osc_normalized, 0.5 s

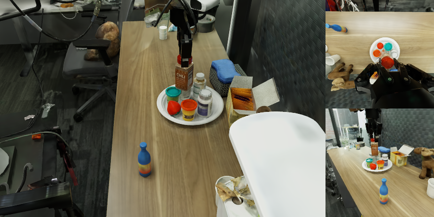R 644 10 191, 3 0 -100, 16 99 1, 43. Camera 428 -697 635, 16 74 -65, 98 -22 -1

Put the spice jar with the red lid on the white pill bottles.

[0.010, 0.004, -0.001, 0.000, 0.004, -0.011, 0.93]
